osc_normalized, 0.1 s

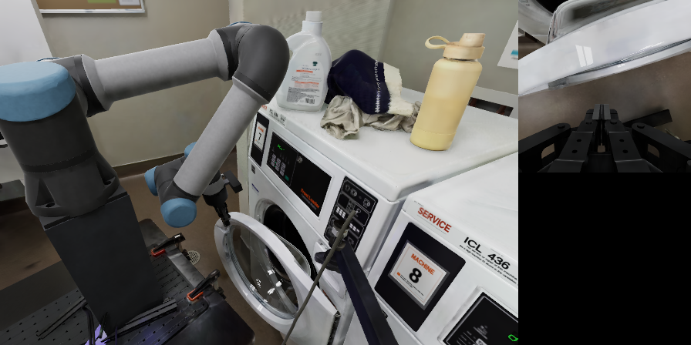R 352 10 -308, 19 -6 -98, -32 -95 0, 1. Camera -44 -546 314, 60 60 -53, 71 -71 0

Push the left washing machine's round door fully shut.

[0.002, 0.003, -0.036, 0.000, 0.000, 0.000, 1.00]
